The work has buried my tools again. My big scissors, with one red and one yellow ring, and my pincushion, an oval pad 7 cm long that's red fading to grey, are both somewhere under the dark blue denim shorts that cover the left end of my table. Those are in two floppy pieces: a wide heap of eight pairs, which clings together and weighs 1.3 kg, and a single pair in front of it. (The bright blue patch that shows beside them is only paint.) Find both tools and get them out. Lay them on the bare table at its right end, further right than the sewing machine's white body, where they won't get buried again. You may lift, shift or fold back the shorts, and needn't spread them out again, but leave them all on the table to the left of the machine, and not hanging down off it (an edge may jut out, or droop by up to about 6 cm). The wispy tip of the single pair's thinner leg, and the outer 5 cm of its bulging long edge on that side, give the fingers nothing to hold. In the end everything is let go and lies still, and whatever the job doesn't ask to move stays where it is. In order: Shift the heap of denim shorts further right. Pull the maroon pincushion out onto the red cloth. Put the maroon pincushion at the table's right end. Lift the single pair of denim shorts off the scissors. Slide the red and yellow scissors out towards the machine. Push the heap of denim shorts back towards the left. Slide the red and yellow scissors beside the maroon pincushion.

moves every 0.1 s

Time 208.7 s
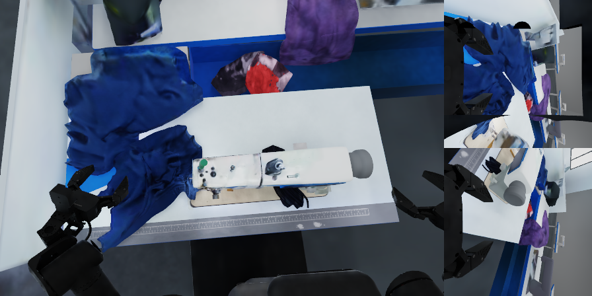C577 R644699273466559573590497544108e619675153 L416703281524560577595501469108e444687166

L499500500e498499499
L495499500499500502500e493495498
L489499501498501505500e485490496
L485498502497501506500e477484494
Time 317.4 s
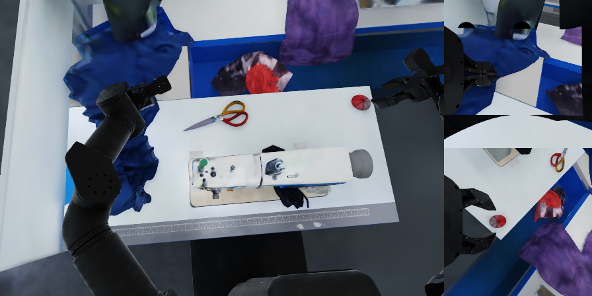C577 R644713347474594522565500576069e650635248 L431730361488582556537557426000e435630253

L491517465496498501500
L491516461495499501500
L491515460495499500500
L492515460495499500500
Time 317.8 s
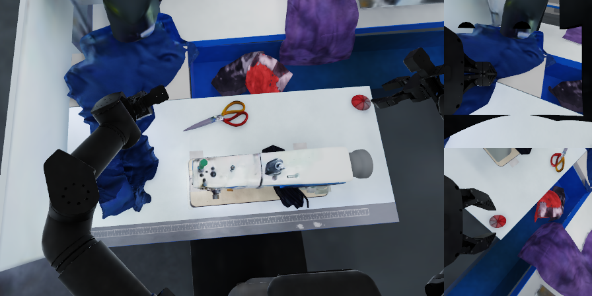C577 R644713347474594522565500576069e650635248 L428730353487581557538557427000e428626248

L493516460495500500500
L494516460495500501500
L493517459494499500500
L489518465494498501500
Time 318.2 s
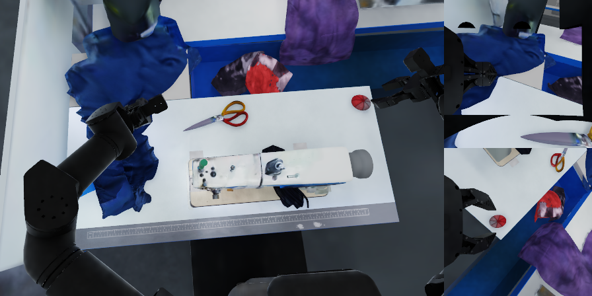C577 R644713347474594522565500576069e650635248 L429729346488580558537558427000e422623243

L488520466493498501500
L489521465493498501500
L500500500500500500500
L500500500
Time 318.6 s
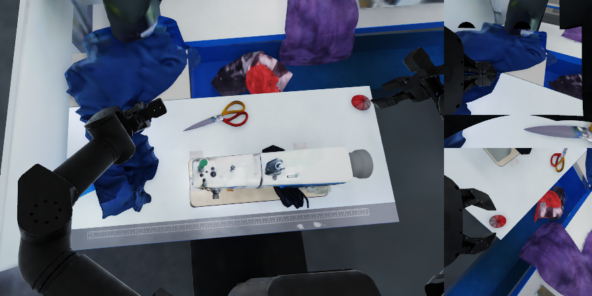C577 R644713347474594522565500576069e650635248 L428729343488581558537558427000e420623241

L500497504
L498500498
hold
hold
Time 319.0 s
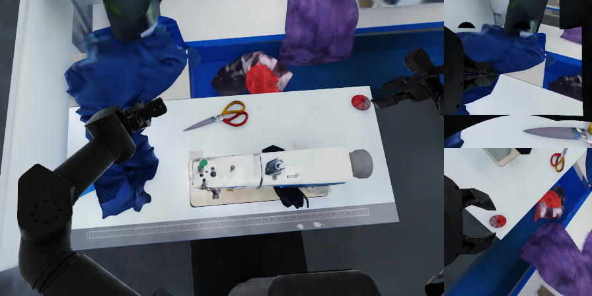C577 R644713347474594522565500576069e650635248 L428729343488580558537558427000e421623241

hold
hold
hold
hold
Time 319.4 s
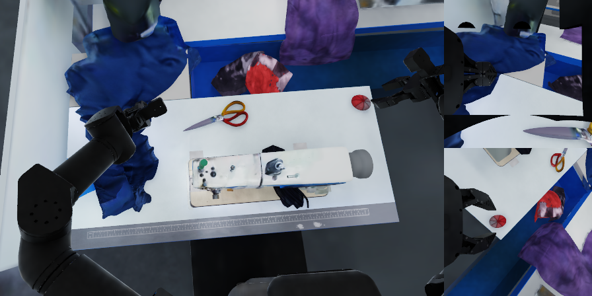C577 R644713347474594522565500576069e650635248 L428729343488580558537558427000e420623241

hold
hold
L498493501
L497487502
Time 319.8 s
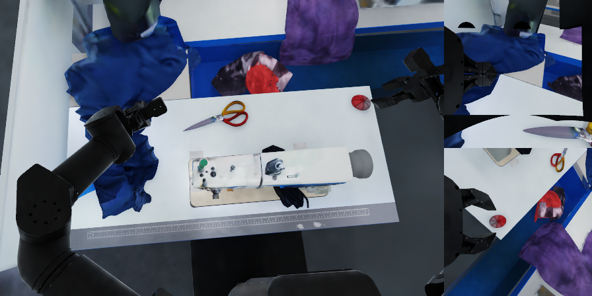C577 R644713347474594522565500576069e650635248 L428727344488581558536558427000e421622241

L490478509501499501500
L485473516501498502500
L481480523503497502500
L479488529504497502500
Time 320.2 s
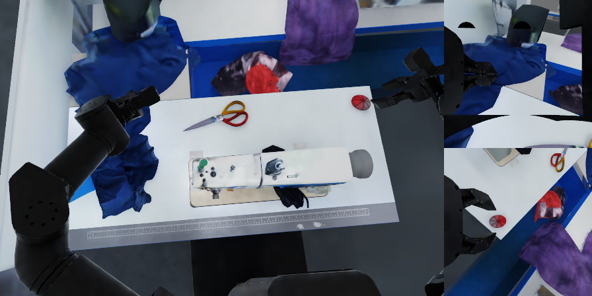C577 R644713347474594522565500576069e650635248 L422719351485578560537561430000e422620242

L478496526503496502500
L479499526503496503500
L482502524503497502500
L485505519502497501500
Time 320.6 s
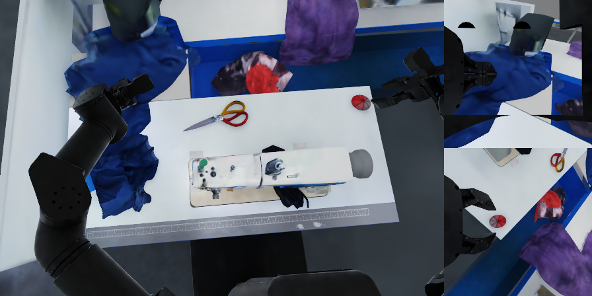C577 R644713347474594522565500576069e650635248 L414718362479574563538566435000e428624248

L489504512502497501500
L494507509
L496510507
L496512505
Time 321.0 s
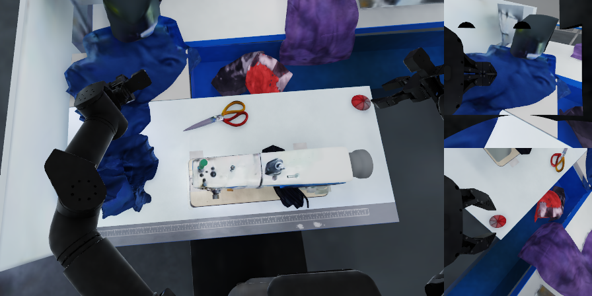C577 R644713347474594522565500576069e650635248 L411720366477573564538568437000e431629251

L497510504
L498508504
L499506502
L500506501
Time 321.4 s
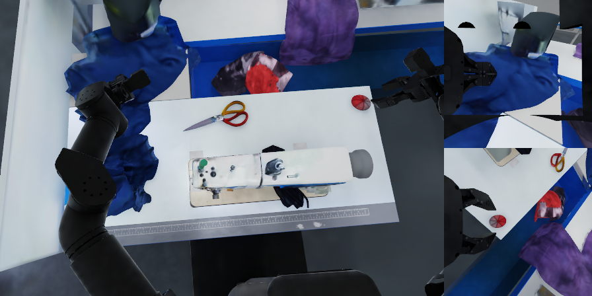C577 R644713347474594522565500576069e650635248 L410722368477573564538568437000e434632252

L500507501
L501508502
L500507501
L501505500
